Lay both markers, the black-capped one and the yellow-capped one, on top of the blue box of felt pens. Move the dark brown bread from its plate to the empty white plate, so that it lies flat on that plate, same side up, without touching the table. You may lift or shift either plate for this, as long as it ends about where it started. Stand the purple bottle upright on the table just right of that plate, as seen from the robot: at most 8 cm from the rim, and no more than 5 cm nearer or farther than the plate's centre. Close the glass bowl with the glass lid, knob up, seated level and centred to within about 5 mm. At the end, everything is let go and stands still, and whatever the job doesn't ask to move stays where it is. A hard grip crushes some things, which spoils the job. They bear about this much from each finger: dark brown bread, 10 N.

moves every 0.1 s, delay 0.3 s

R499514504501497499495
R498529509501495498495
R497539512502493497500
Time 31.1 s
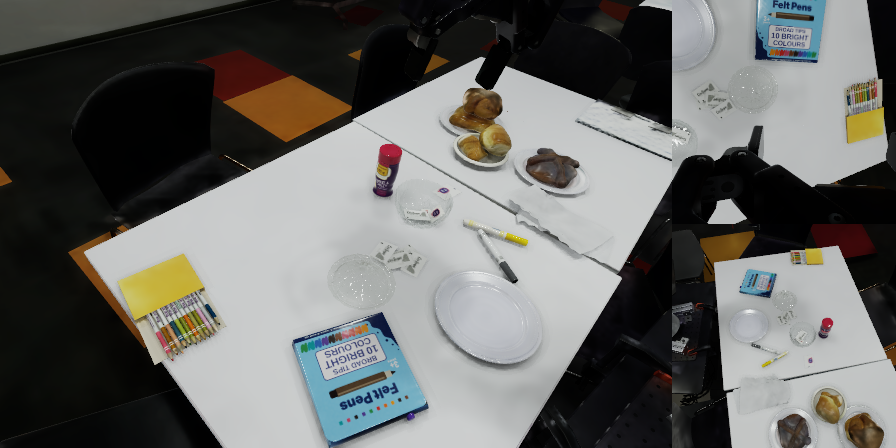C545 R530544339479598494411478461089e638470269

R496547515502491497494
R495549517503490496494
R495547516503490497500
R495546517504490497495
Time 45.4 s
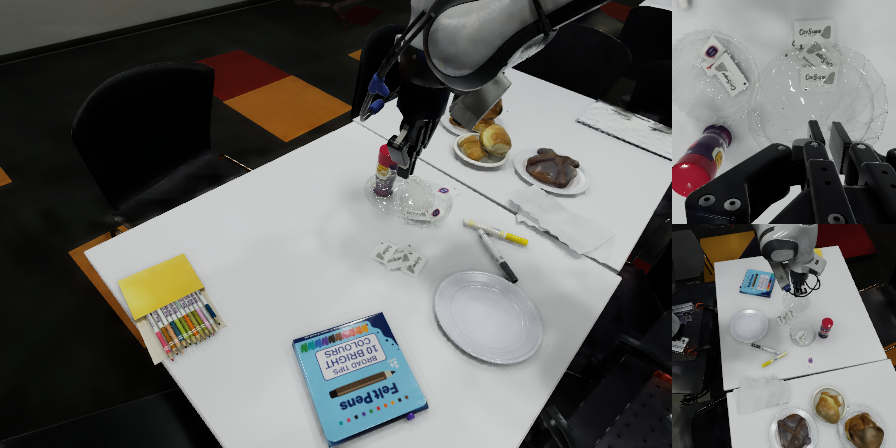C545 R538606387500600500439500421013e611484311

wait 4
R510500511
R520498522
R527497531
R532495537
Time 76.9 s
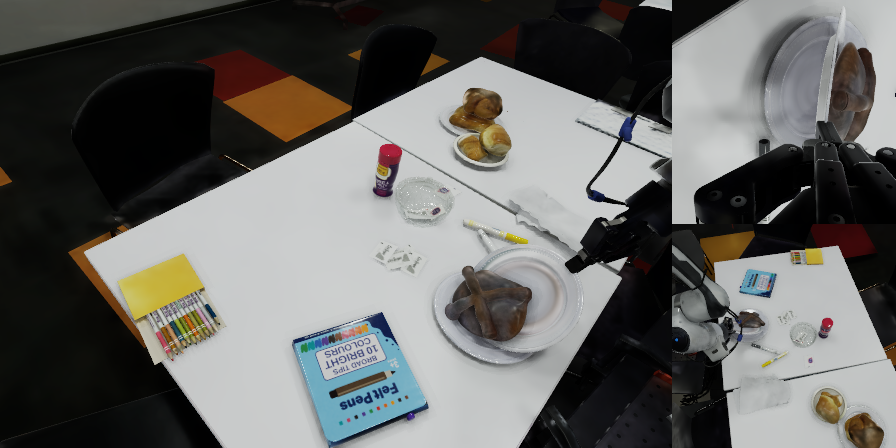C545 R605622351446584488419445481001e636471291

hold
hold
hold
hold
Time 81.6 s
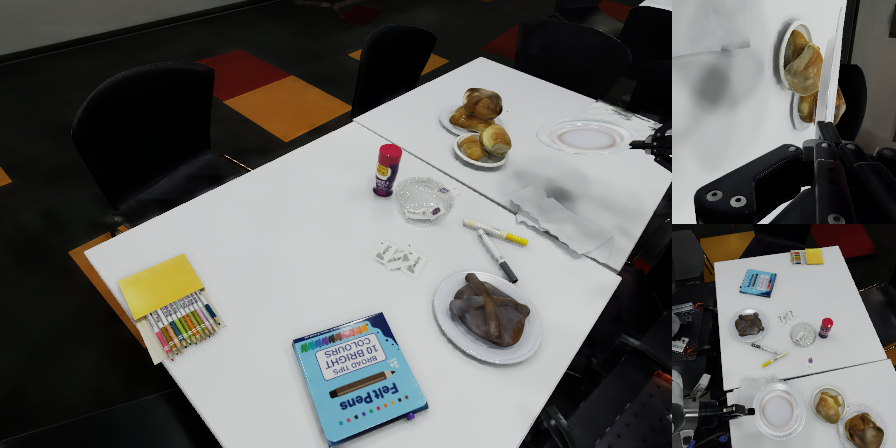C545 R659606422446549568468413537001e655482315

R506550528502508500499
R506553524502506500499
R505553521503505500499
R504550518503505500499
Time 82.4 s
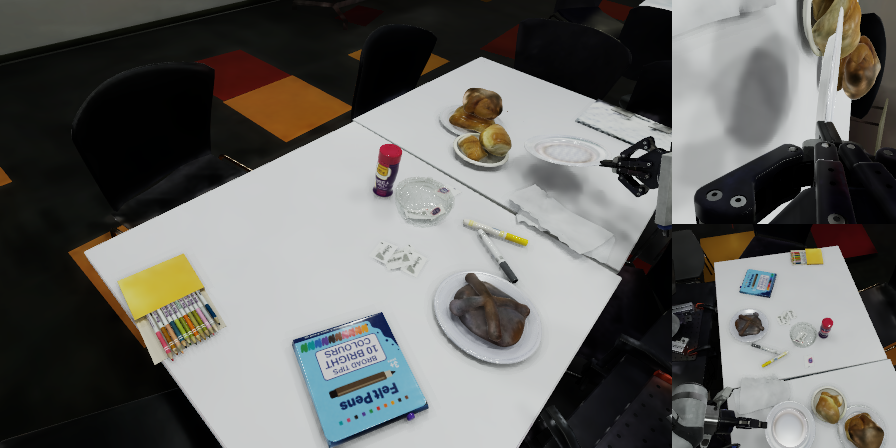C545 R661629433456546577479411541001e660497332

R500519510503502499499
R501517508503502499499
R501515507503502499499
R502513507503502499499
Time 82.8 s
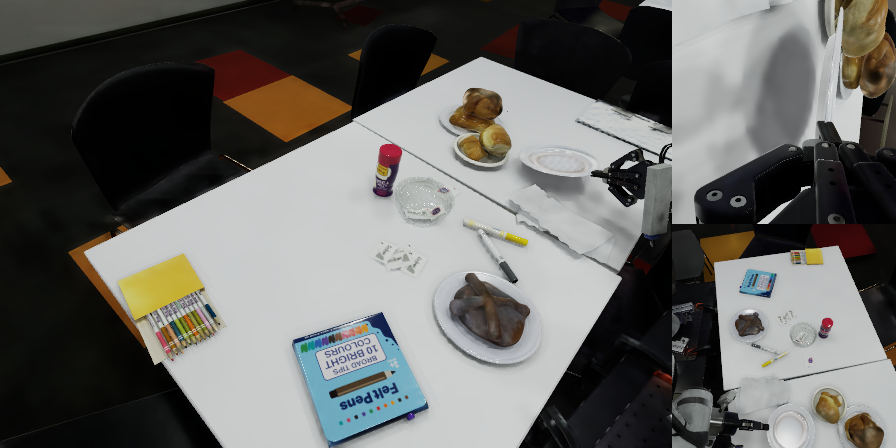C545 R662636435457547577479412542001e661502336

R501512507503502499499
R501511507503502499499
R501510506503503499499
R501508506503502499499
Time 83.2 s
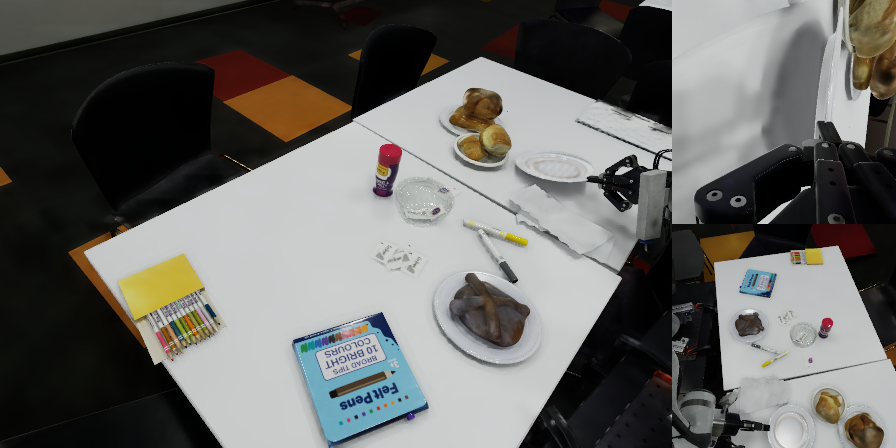C545 R662640435457547577479412542001e661505338

R501506505503502499499
R501505504503502498499
R501504503503502499499
R501504503502502499499
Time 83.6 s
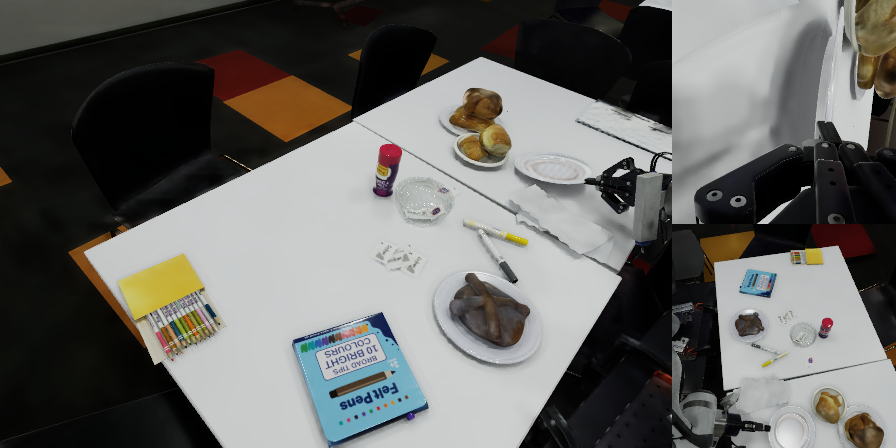C545 R662641436457547577479412542001e661506339

R501504503502502499499
R500504503
R500503502
R500502501
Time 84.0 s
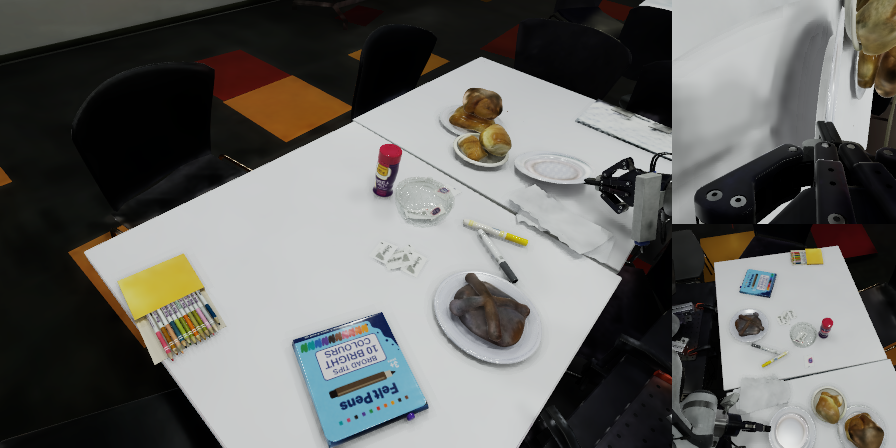C545 R662642436458547578479412542001e661507340

hold
hold
hold
hold
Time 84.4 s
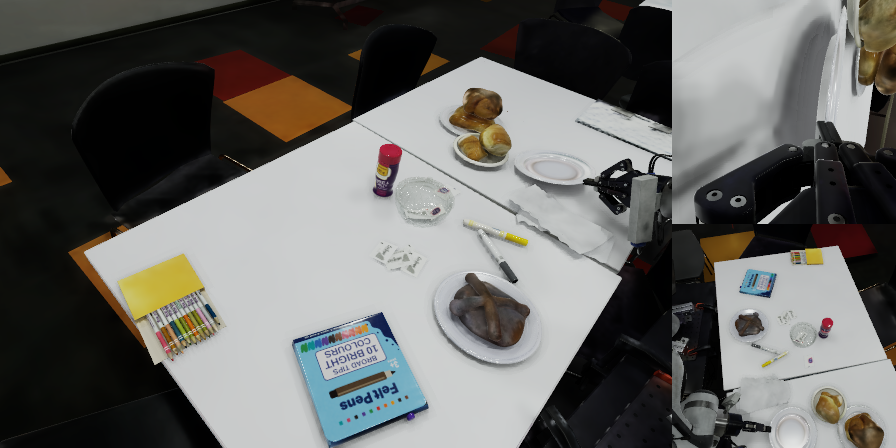C545 R662642437459546579479411541001e661507340

R499504500498500499514
R499508501495500497513
R500511499493500496520
R502511497492500496510
R505505490494500497509
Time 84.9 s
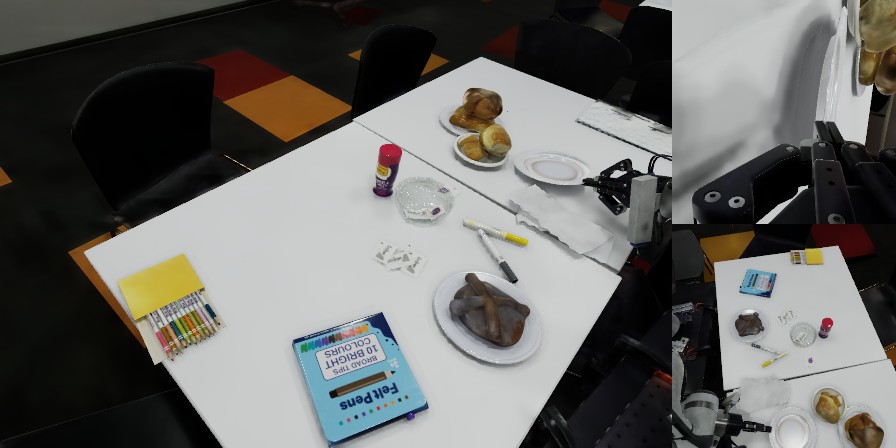C545 R662643437459546579479411541009e661508340

R509500483495500498500
R510482482494495495500
R509466481493490491500
R502452482492485487500
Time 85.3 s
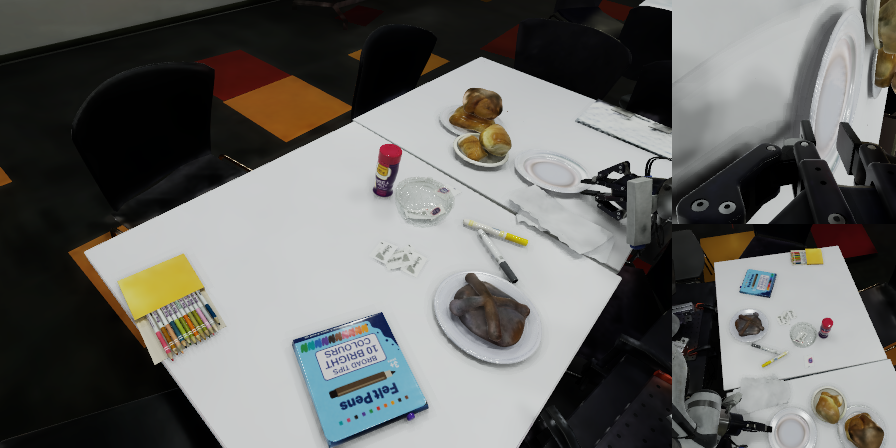C545 R663646436461551577476414545024e661507341

R495444483491483485500
R481448475490482484505
R470457467489482484505
R474471468491487488500
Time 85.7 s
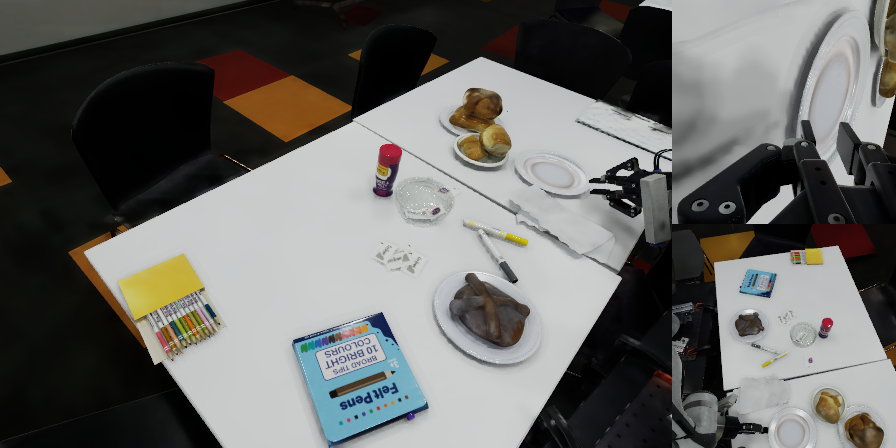C545 R665640433458559569461419545024e659503337

R471481464491489489500
R471488461492489489500
R472491460492490490500
R468491459492488489500
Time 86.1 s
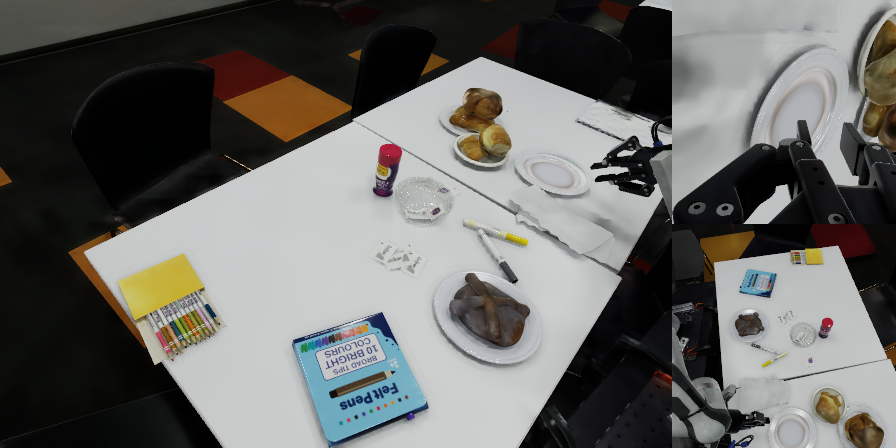C545 R657630429456569558443429541030e652494331

R466489459492487488500
R469488463493489488500
R467487462493489488505
R466487461493488487505
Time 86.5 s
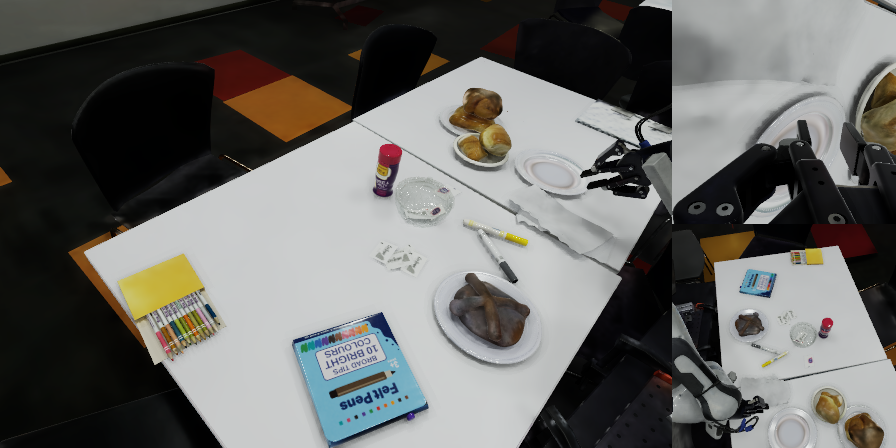C545 R647631420456576548431438537030e646490328

R471488464493489488500
R470488463494488487500
R469488463494488487500
R472488465495489488500
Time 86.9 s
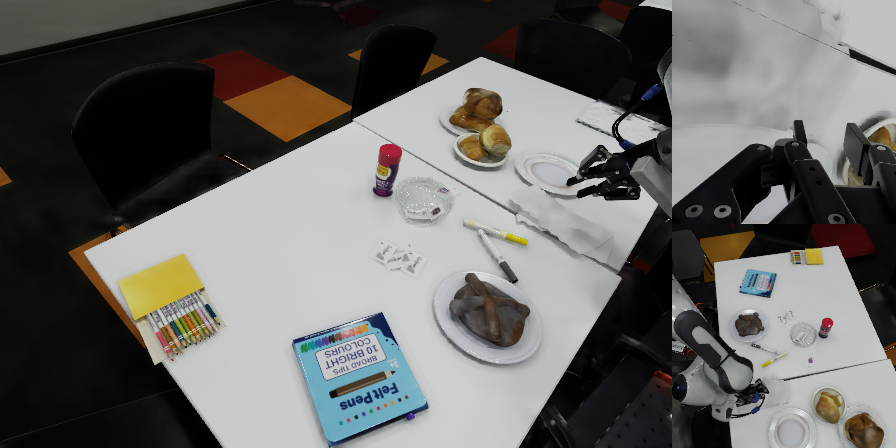C545 R637631412460584537420448531035e641486324

R470488464495489488500
R469488463495488487500
R473488466495490488500
R471488465495489487505
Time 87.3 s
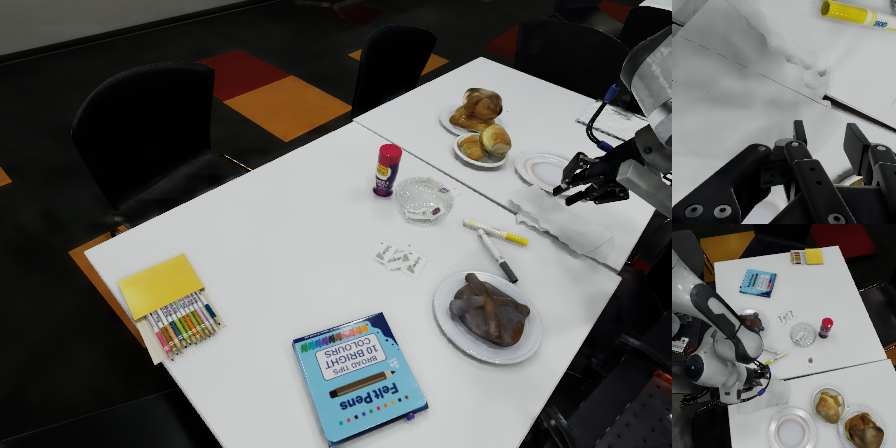C545 R626631405465590527411459521035e635484320

R470488465495489487505
R475488468496490488500
R474488467497490488500
R473488466497490488500
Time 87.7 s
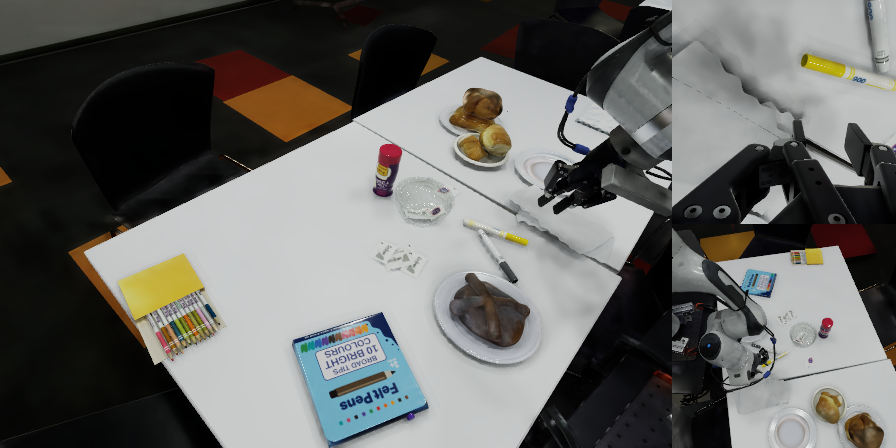C545 R616631397472595517405470510040e630481316

R474488468498491489500
R474490469498491490500
R477492472498492491500
R482493475498493492500
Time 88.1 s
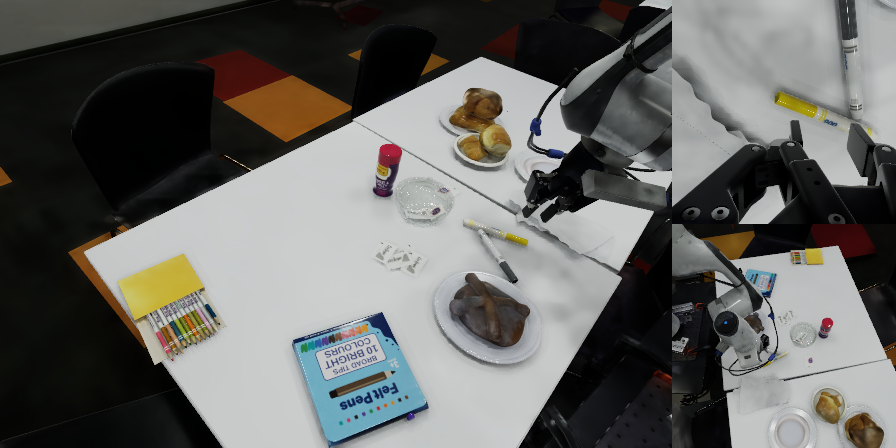C545 R606631389482598509402482499040e625480312

R486493478498495493500
R491493482498497495500
R496496485497497495505
R499498488497496495505
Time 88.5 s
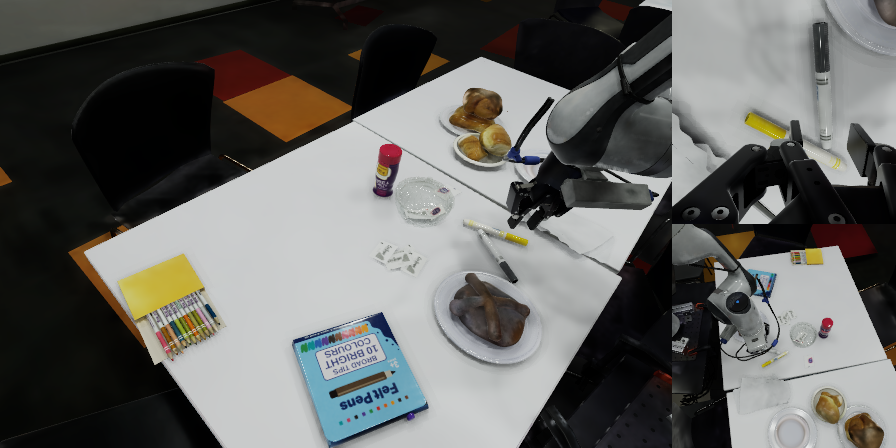C545 R599631383489599506401490490040e622479309

R501500490497496494500
R500502492497496494500
R500504493497496494500
R499506494497496494500
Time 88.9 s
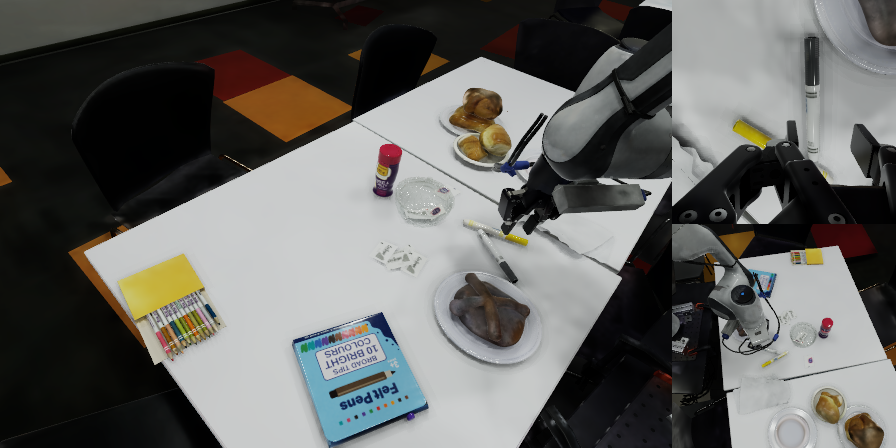C545 R596632380494600504402495484045e620479308

R499504497497497495500
R500502499498499496500
R500499500498501497500
R501497501499501498500
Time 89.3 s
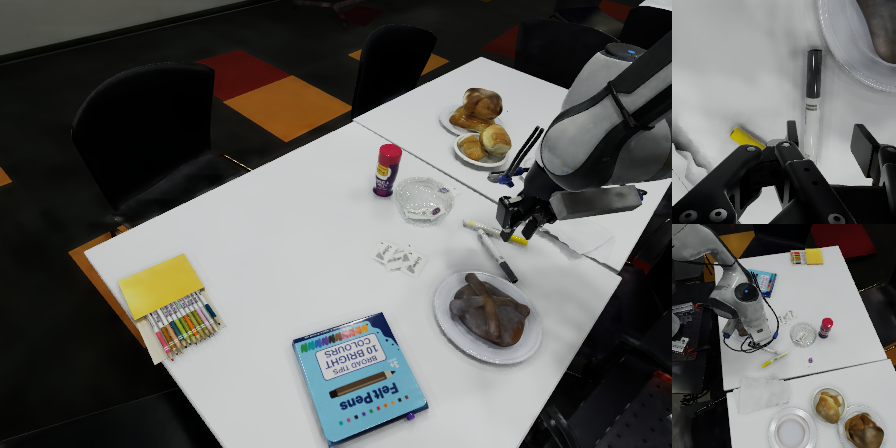C545 R596634378498600501403498478045e618480309

R501495500
R501495500
R501495500
R500496499
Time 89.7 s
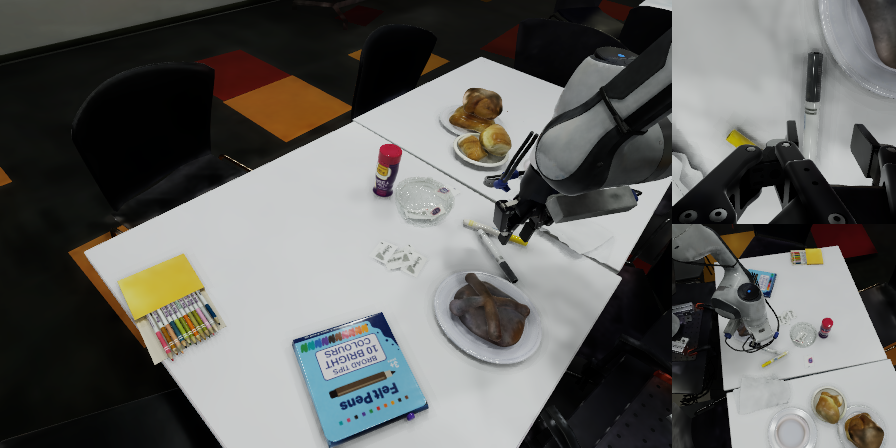C545 R595635378499600501403499477045e617481309

R500496499
R500497498
R500497498
R500497498
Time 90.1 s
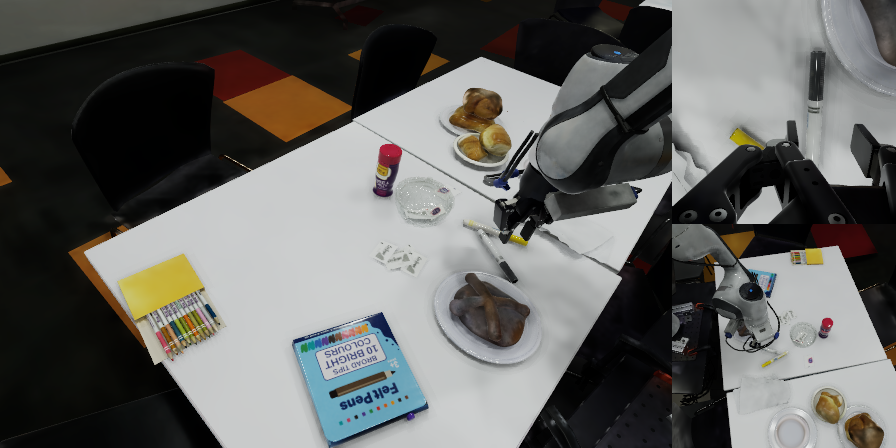C545 R596635378500600500402501478045e617481309

R500498498
R501499498
R501500498
R501501498
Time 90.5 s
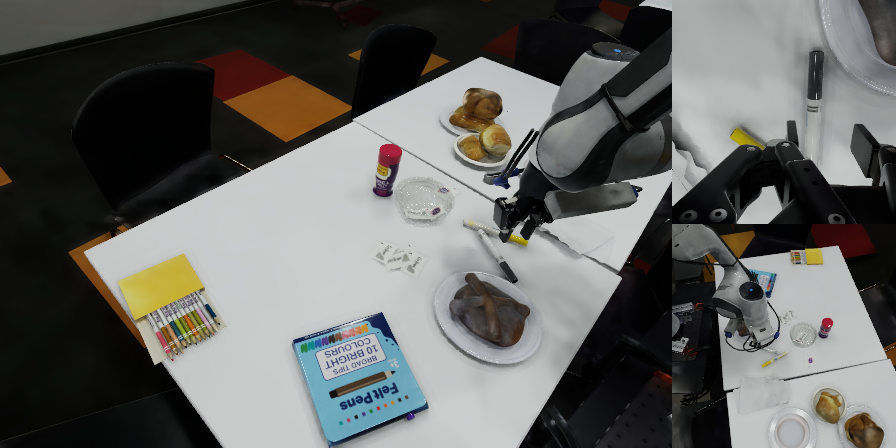C545 R595634379500600500402500478045e617480309

R501501498
hold
hold
hold
hold
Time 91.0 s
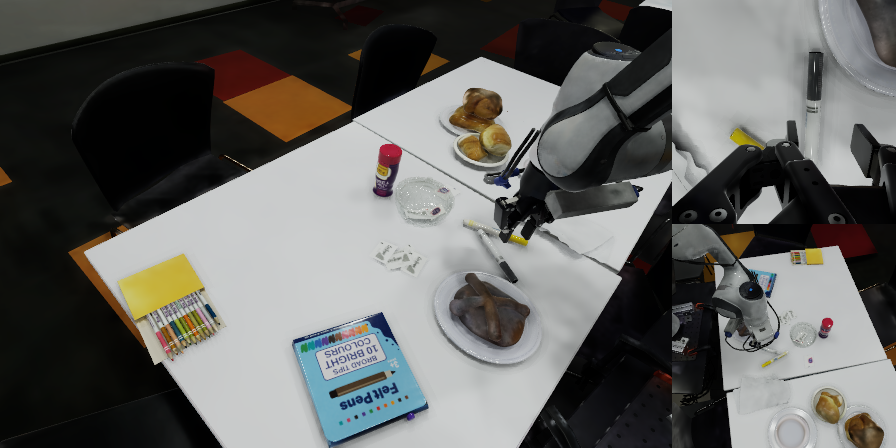C545 R596634378500600500402500478045e618480309

hold
R498514505500499500500
R496528510500498500500
R496529510
R495538514500497500493
R495543516501496500493
R495543516501497501500
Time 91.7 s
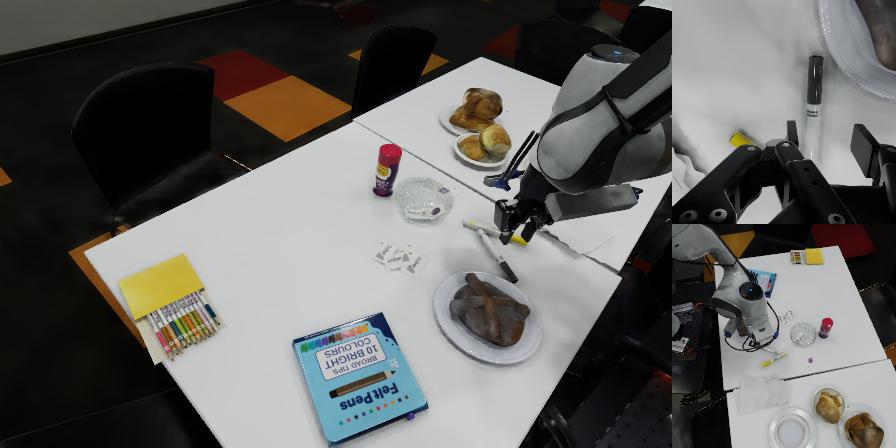C545 R595636377501600499403501478045e616482310

R496542515
R496535513
R496528512
R496520511
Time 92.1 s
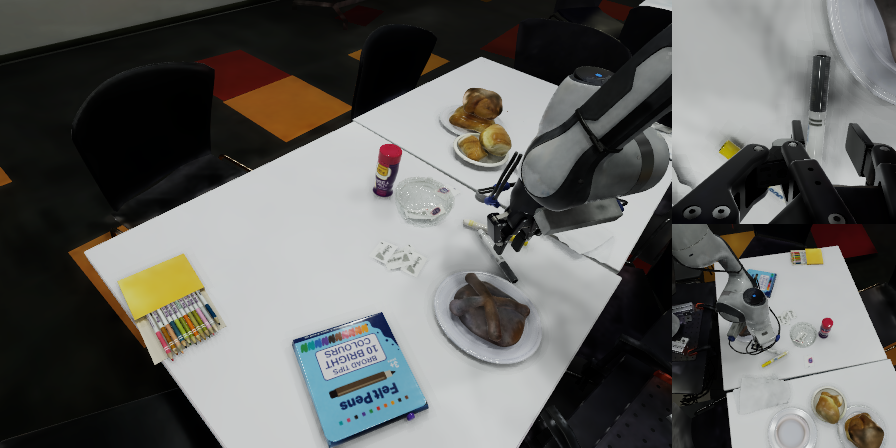C545 R595645379502600499403502475038e613486316

R496514510
R496511509
R496510509
R496509508
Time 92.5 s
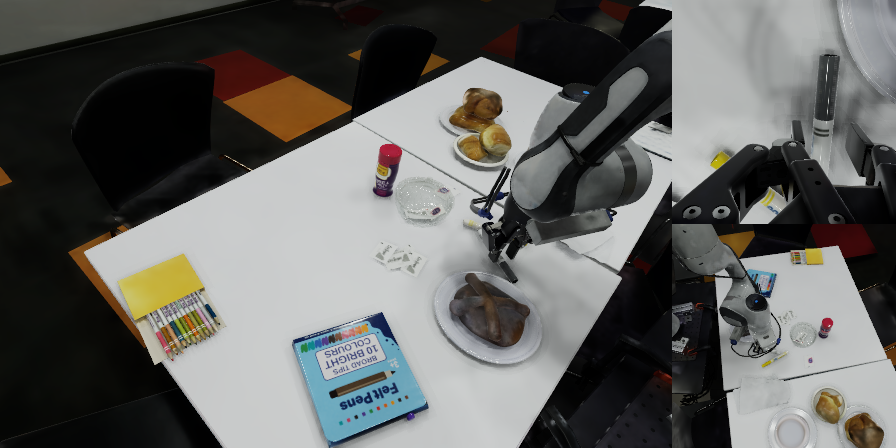C545 R595650379502600499403502475038e611490320

R497509507
R499508505
R499505503
R500502501500500500462
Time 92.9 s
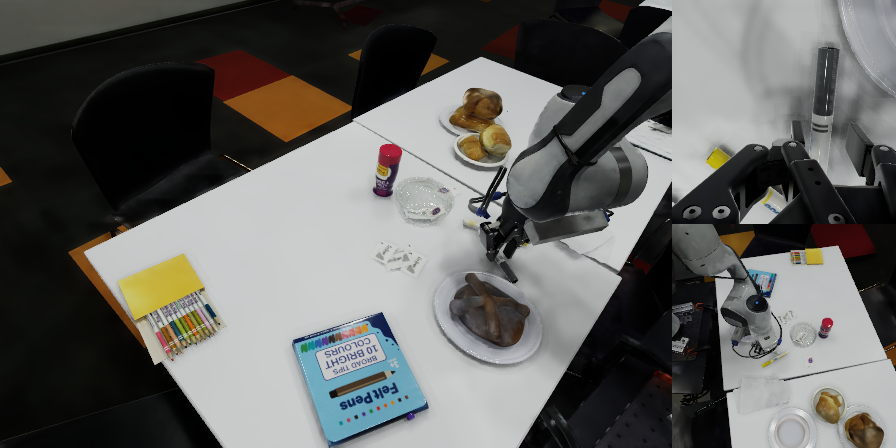C545 R594651381501600500403501475038e611491322

R499499500500500500462
R501496499500500500466
R501495497499500500477
R500495495499500500486
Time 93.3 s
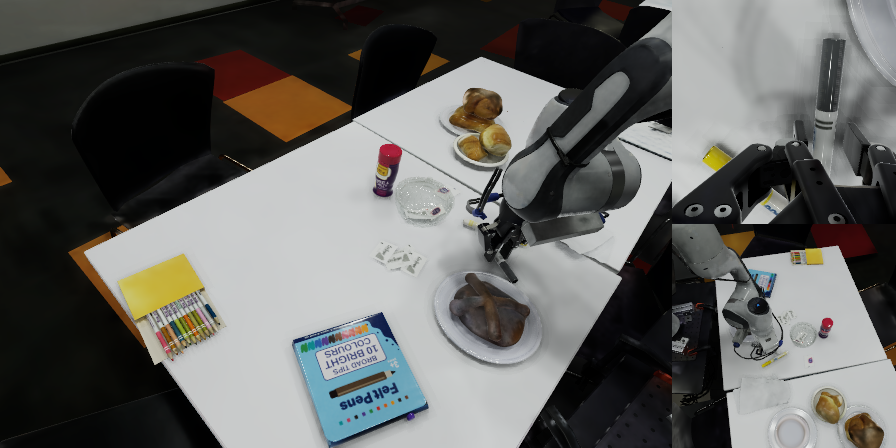C545 R594652382500600500403500475023e610492323

R500495495499500500486
R500495495499500500486
R501495495
R501495496
R501495496
R501495495
R499475494
R498456493
R492440488
R488431482
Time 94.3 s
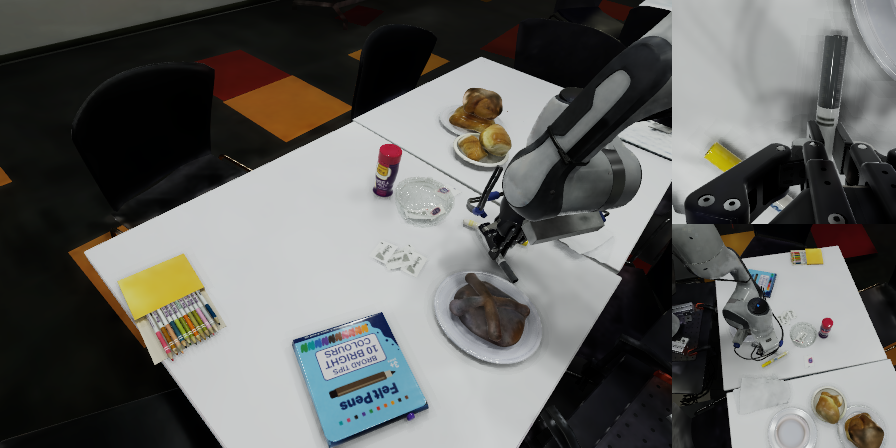C545 R594652382500600500403500475014e611491322

R490447481
R496467483
R502486487
R507498492500502497490
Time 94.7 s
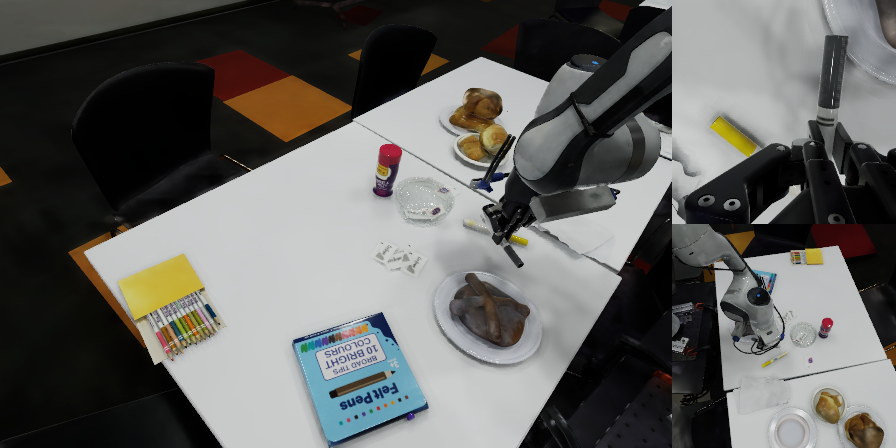C545 R590635381499600500404499473014e615484313

R507502496500502496490
R505502498500502497490
R502501499
hold
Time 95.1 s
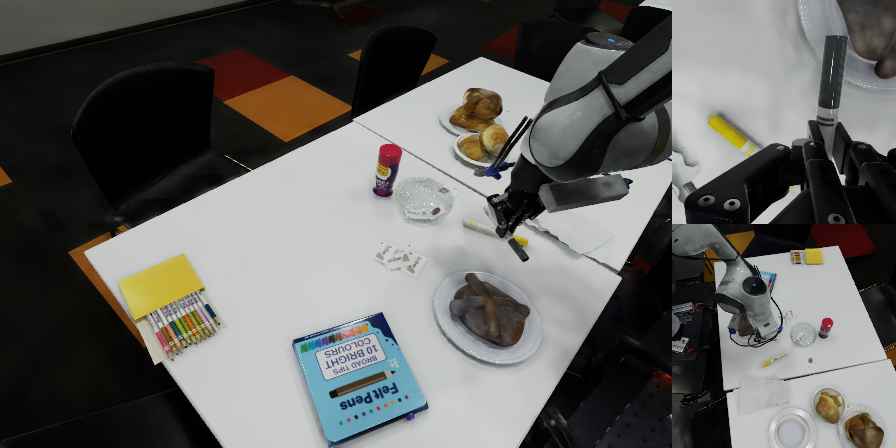C545 R590632378499600499404498473014e618480308

hold
hold
hold
hold
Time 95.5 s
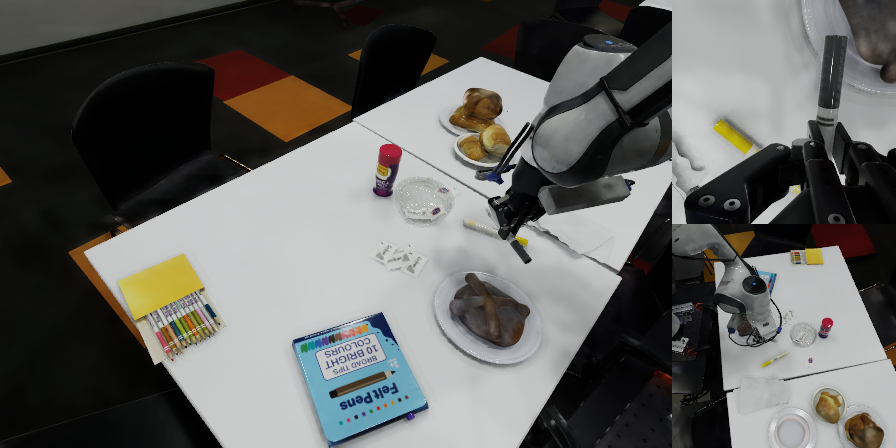C545 R591632378500600500403500475014e617480307

R489497491500499500490
R478493482
R471491476500498500490
R465491469
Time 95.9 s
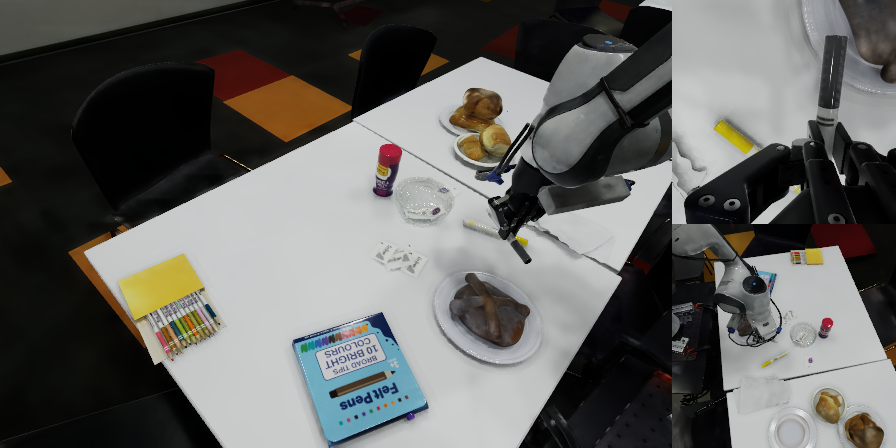C545 R591632378501600500403500475014e617480307

R464492466
R464494465
R464495464500499501490
R464496465
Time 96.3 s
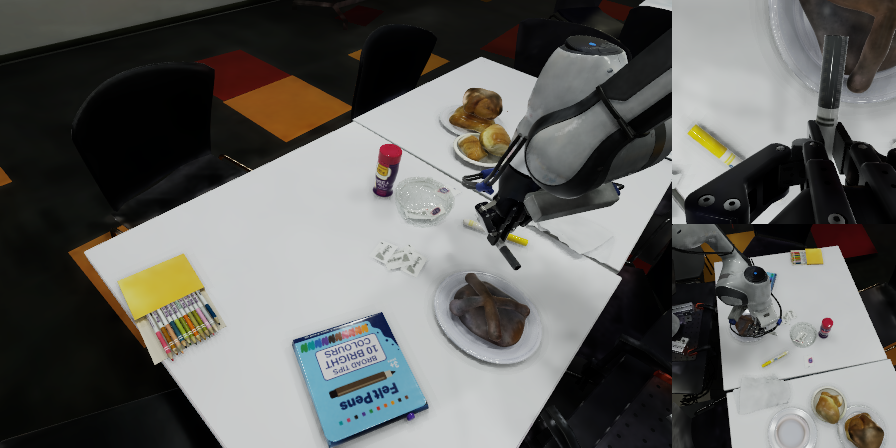C545 R581631371501600500404501473014e615479304

R464496466
R464496466500499501490
R463496466
R464497466500498501490
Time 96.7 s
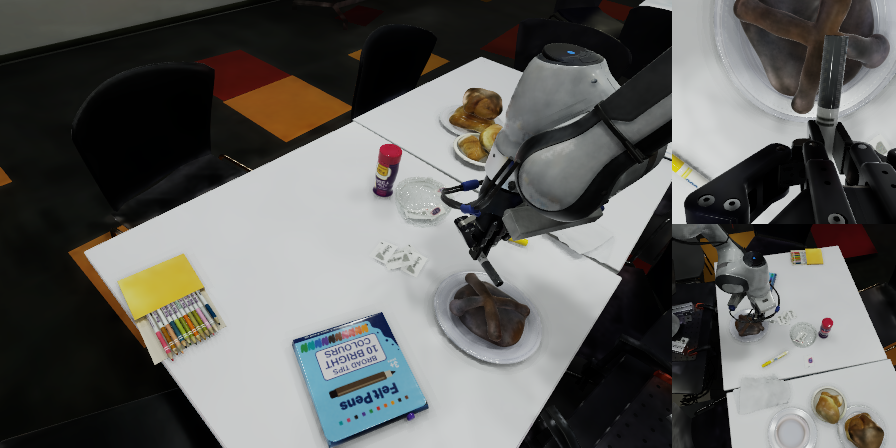C545 R570630361502600500404501473014e613478300

R463497466
R463497466
R462496468
R461497469500499501490
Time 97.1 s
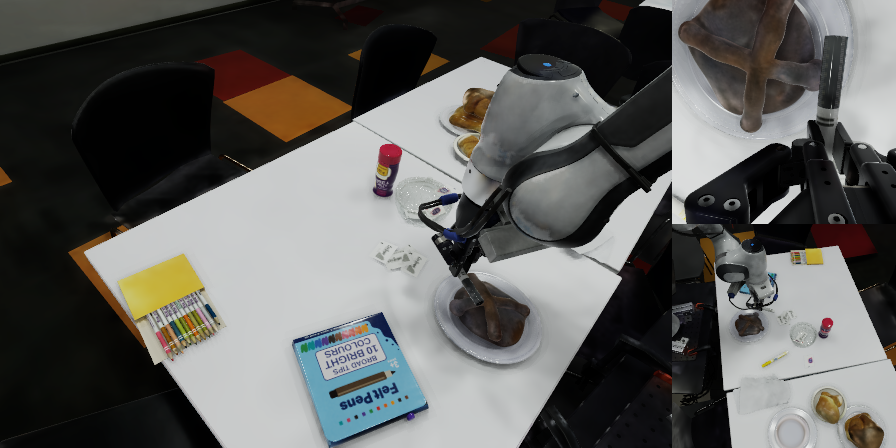C545 R559630351501600500404501471014e611478297

R460498470
R460499471500498500490
R459502471
R458504470
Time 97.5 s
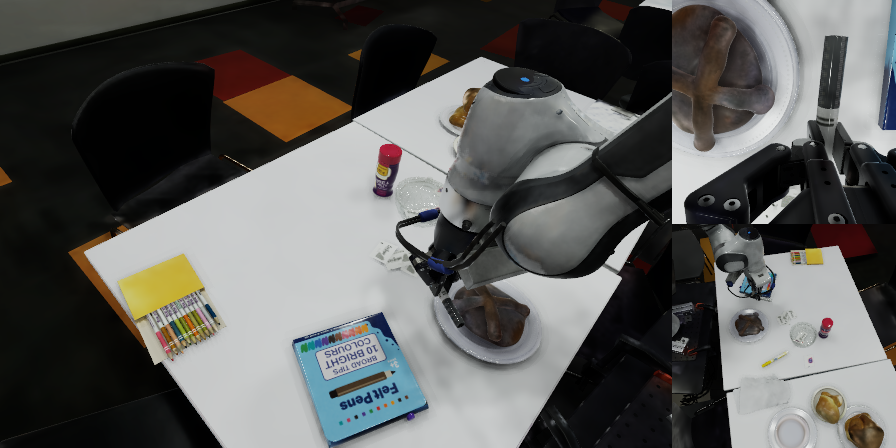C545 R549630341501600500405501470014e608478294

R458507471
R457509471499499500490
R457510471
R457510471
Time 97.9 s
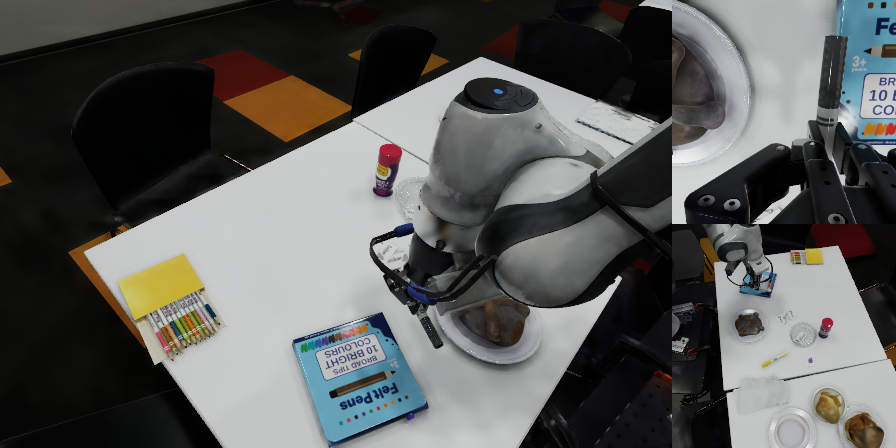C545 R538629332500600501405501469014e605479291

R457514471499499499490
R458517471
R460520473500498499490
R469518480
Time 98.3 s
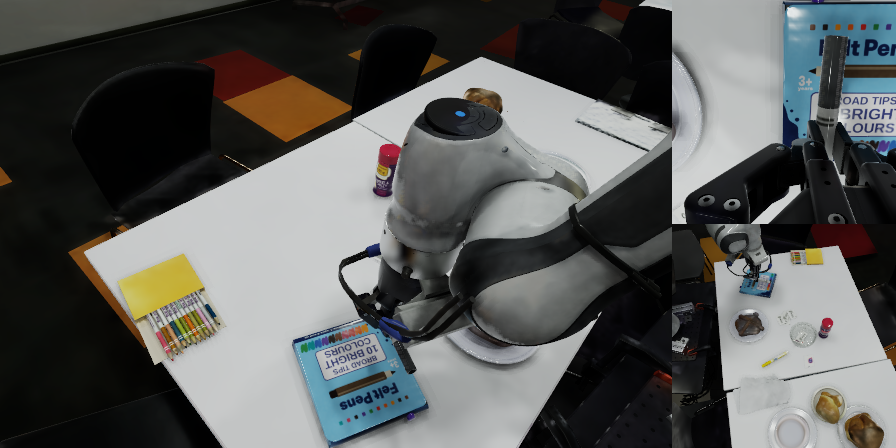C545 R528630323500600500405500468014e600482290

R477522488
R484524494
R487525497
R488524498
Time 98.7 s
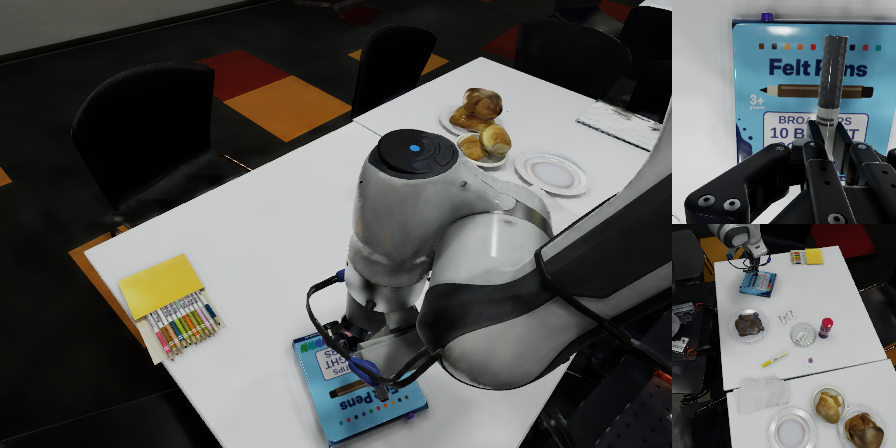C545 R519634316501600501406501466014e594485289

R487521497
R486519496
R486517496499500503490
R486516496499500503490
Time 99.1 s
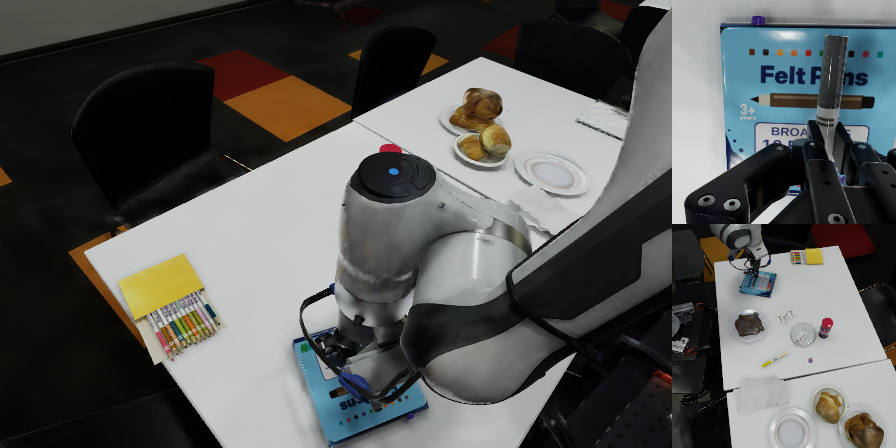C545 R519640315503600500406503466014e590488289

R487516496499500503490
R487514497499500503490
R488512497499500503490
R488509498500500503490
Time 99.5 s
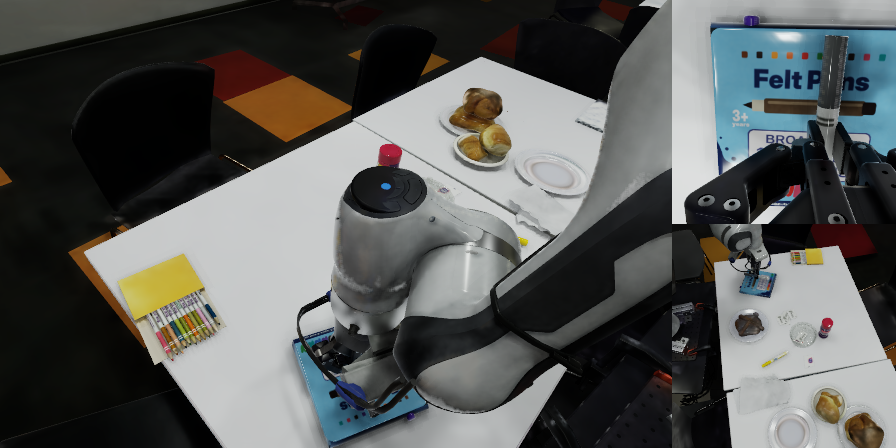C545 R518643315503600500406503466014e588490290

R489507498500500503490
R489506498499500503490
R489505498499500503490
R490505498499500503490
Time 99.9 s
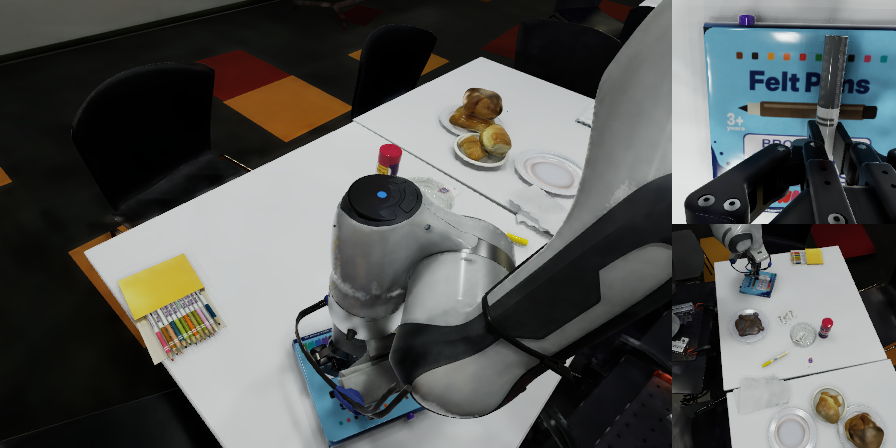C545 R518644315503600500406503466014e586491290

R492505498
R495505499
R497503500
hold
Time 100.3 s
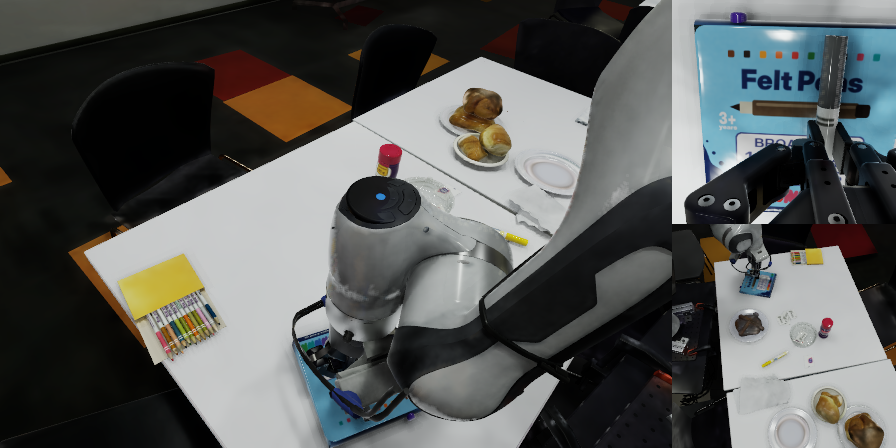C545 R516645314502600501406502465014e586492290

hold
hold
R501498498
R501498498
